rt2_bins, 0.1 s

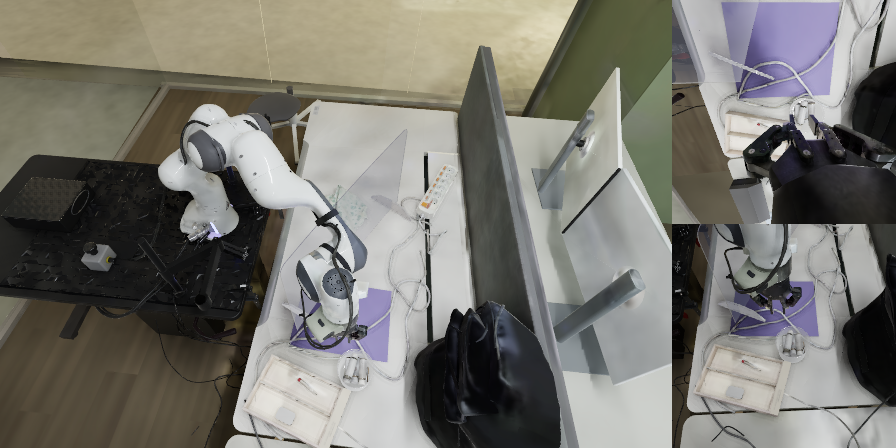R 459 530 198, 0 5 -100, 7 100 5, 32. Camera 823 548 1266, -58 -6 -81, -11 99 0

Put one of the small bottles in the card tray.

0 132 130 118 128 128 126 161
